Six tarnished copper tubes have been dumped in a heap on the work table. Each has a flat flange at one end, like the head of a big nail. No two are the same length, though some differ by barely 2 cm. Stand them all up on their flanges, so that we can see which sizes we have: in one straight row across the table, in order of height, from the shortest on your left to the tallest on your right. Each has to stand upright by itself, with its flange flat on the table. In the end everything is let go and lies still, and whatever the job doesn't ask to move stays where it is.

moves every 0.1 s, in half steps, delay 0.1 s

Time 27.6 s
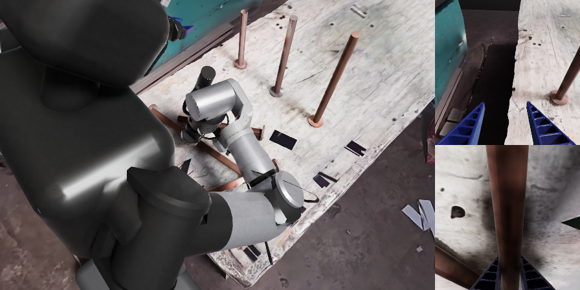C559 R478702377477596517439500421022e525642304 L477658462560538570575501434051e378650391

R502500501500500500479
R502476501
R501450498
R525422513512494492490
R552410522520488483490
R587426530530480470490
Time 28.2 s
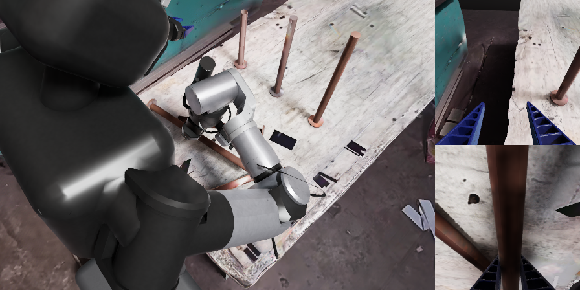C559 R482692377481596520441505419022e529639305 L477658462560538570575501434051e378650391

R608448535536474460490
R621460533535474454490
R617460532535474454490
R616458526531478453490
R616454520528480450490
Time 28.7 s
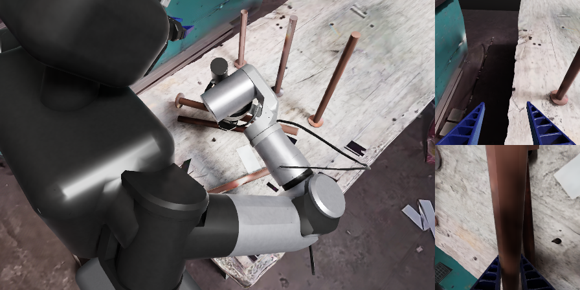C559 R512679386510588547471548417022e540629295 L477658462560538570575501434051e378650391

R612446515525482451490
R612440509524486449490e515486445
R610434503518488447490e511486449
R608432496512490448490
R610426490508490444490
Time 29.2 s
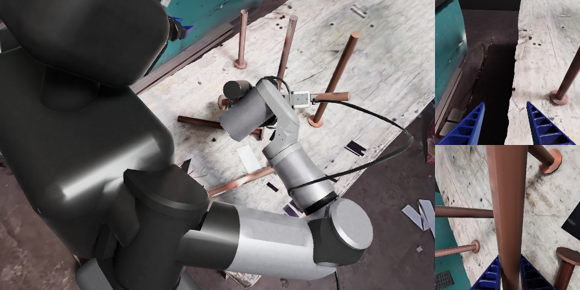C559 R543665388539565565512567427022e545622282 L477658462560538570575501434051e378650391

R607430480500490443490
R602438471490488443490
R603446463482488441490e506468458
R606460463474490440490e502476466
R612472463472492440490
